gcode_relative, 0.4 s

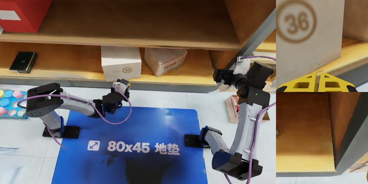R 272 -442 312, 85 1 -53, 2 -100 2, 93. L 251 45 175, 93 -36 -11, -37 -93 -6, 0. Camera -195 -33 914, 47 2 -88, 7 -100 2

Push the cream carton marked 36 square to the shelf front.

T2 G91 G1 X8.1 Y-21.5 Z-0.7 A0.0 B-0.4 C2.5 S0.0
